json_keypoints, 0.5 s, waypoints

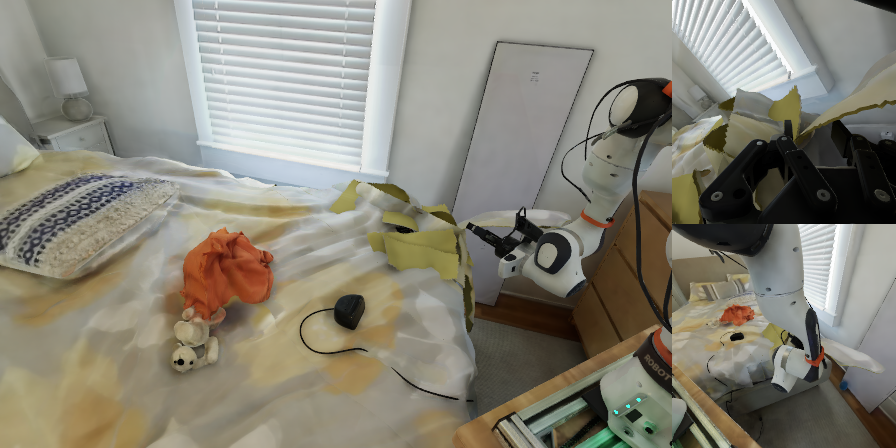R 621 -187 61, 99 8 -6, 4 -82 -57, 46. Camera -68 646 712, 75 -35 -56, -40 -91 4
{"arm": {"points": [501.6, -197.6, 67.6, 619.8, -160.3, 79.8, 622.3, -214.7, 42.0]}}

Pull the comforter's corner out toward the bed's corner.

{"arm": {"points": [502.0, -206.3, 84.8, 622.9, -183.0, 102.8, 619.7, -217.1, 45.8]}}
